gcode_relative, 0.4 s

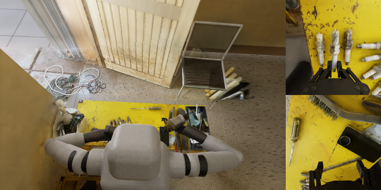R 285 -191 144, 19 11 -98, -85 -47 -22, 71. L 203 216 42, 3 17 -98, 99 -12 1, 11. Camera -38 -11 1284, 44 -1 -90, 3 -100 2

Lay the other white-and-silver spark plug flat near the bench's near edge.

T1 G91 G1 X0.0 Y0.0 Z0.0 A0.0 B0.0 C0.0 S71.9
T2 G91 G1 X0.2 Y-0.2 Z-13.3 A-0.4 B0.1 C-0.1 S0.0
